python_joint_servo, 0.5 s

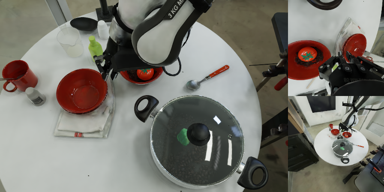R joints -22 59 17 -97 7 173 42, 727 -58 91, 37 19 -91, 81 41 42, 24. Camera 580 302 667, 5 -46 -89, -100 -7 -2
arm.servo_j([-0.380, 1.023, 0.294, -1.686, 0.118, 3.015, 0.731])
arm.gripper.move(0.024)

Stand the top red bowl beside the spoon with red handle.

arm.servo_j([-0.360, 1.076, 0.284, -1.622, 0.117, 3.012, 0.734])
